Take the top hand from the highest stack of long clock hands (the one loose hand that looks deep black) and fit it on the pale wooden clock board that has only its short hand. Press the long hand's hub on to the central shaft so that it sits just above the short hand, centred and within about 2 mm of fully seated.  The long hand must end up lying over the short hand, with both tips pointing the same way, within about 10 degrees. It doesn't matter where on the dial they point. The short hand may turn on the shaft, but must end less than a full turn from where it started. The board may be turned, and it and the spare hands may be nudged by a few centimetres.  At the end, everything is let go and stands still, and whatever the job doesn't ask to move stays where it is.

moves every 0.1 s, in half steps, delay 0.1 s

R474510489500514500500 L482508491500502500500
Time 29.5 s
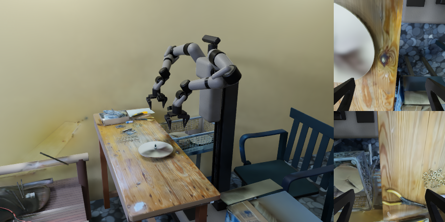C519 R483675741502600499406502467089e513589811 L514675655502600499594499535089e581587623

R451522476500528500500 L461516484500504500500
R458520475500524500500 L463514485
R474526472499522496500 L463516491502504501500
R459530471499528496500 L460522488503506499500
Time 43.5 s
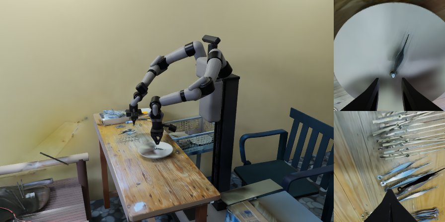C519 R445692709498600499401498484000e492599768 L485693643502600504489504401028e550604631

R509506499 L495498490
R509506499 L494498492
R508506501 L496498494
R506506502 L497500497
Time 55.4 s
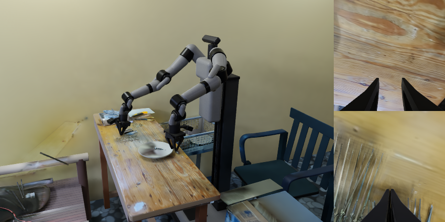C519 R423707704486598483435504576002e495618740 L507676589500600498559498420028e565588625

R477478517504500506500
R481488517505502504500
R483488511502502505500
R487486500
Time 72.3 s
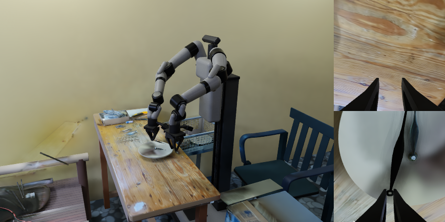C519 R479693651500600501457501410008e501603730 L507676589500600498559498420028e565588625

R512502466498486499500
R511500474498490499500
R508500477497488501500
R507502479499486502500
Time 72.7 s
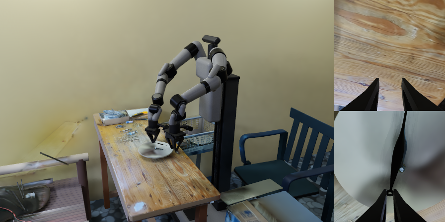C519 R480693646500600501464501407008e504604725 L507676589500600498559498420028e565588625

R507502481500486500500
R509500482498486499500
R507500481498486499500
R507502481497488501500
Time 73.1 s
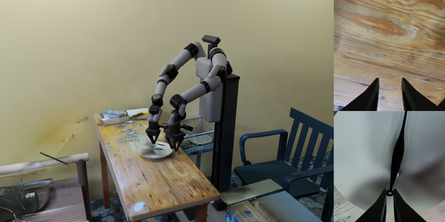C519 R481694644500600501472501404008e505605723 L507676589500600498559498420028e565588625

R508500484497490501500
R508498488498492499500
R503498492
R501498492
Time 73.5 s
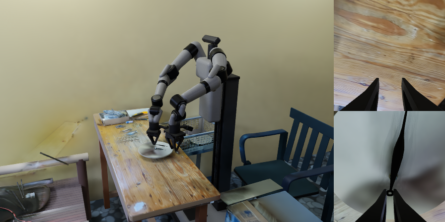C519 R481695643500600501476501403008e507605721 L507676589500600498559498420028e565588625

R503498492
R505496491
R504498495
hold
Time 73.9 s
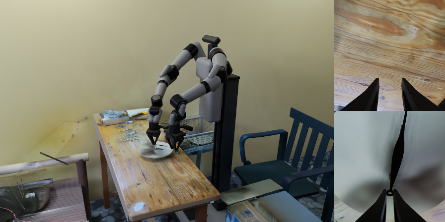C519 R481695642500600501476501403008e507606720 L507676589500600498559498420028e565588625

hold
R506506494
R512512489
R514514490
R508512496
R500512500
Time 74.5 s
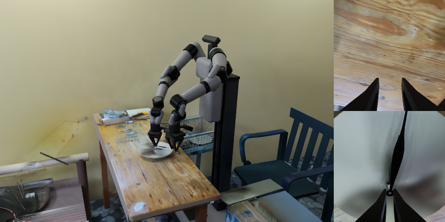C519 R484697641500600501477501403008e508607719 L507676589500600498559498420028e565588625

R497512501
R500508500
R503508497
R501508496
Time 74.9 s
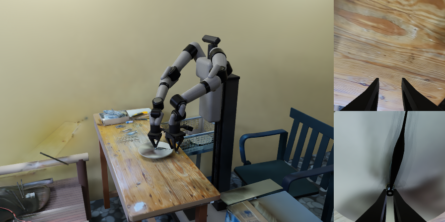C519 R483698641500600501477501403008e509608718 L507676589500600498559498420028e565588625

R503512499e499516504
R504510499e495516507
R504504501
R496502505
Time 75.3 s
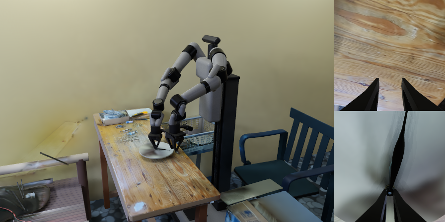C519 R484700640500600500478500402008e509610718 L507676589500600498559498420028e565588625

R495502507
R495502507
R495502507
R496502505
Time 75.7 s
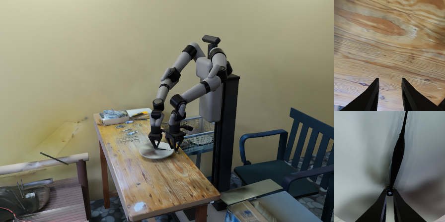C519 R484700640501600499478500402008e509610718 L507676589500600498559498420028e565588625

R496502505
R497502503
R497502503
hold
R499496502500500500524
R499492502500500500524
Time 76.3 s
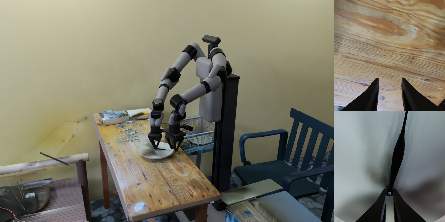C519 R484700640500600500477500403012e509609719 L507676589500600498559498420028e565588625

R497470501502500501515
R501444496
R511426510
R518424532
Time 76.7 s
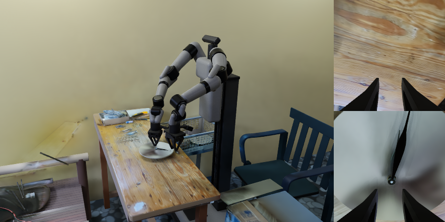C519 R485692641501600500477501403030e506606722 L507676589500600498559498420028e565588625

R506458530
R488488515e489494519
R496502505e495506507
hold
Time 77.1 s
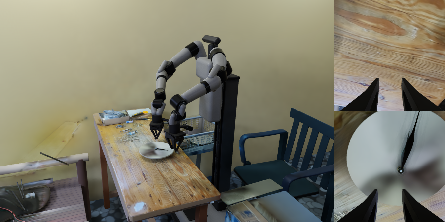C519 R486685645500600501477501403030e501601728 L507676589500600498559498420028e565588625

R505496491
R505496493
R502498494
R501500496
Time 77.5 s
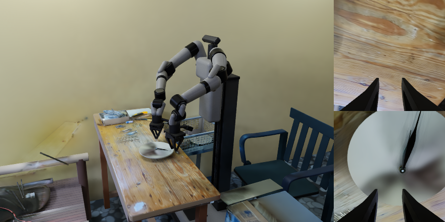C519 R486685645500600501477501403030e501602729 L507676589500600498559498420028e565588625

hold
hold
hold
hold
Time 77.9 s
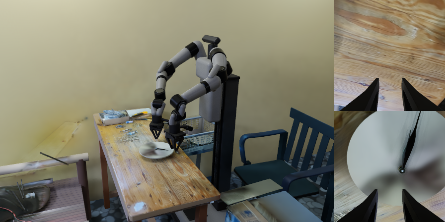C519 R486685645500600501477501403030e501602729 L507676589500600498559498420028e565588625

hold
hold
hold
hold
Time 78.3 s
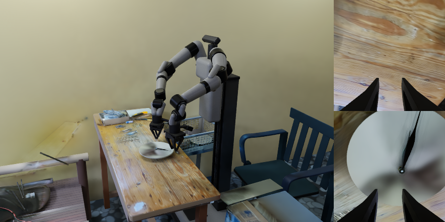C519 R486685645500600501477501403030e501602729 L507676589500600498559498420028e565588625

hold
hold
hold
hold
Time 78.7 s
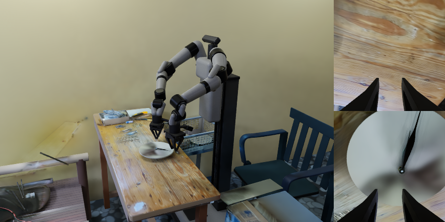C519 R486685645500600501477501403030e501602729 L507676589500600498559498420028e565588625

done
